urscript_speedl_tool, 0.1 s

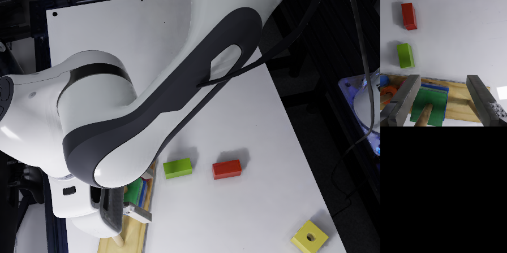R -82 689 241, 41 91 1, 3 0 -100, 69. Camera 815, 0 87 49, 100 0 0

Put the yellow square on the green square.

speedl(in_tool([0.096, 0.044, 0.033, 0.11, 0.00, -0.23]), a=5)
rq_move(28)
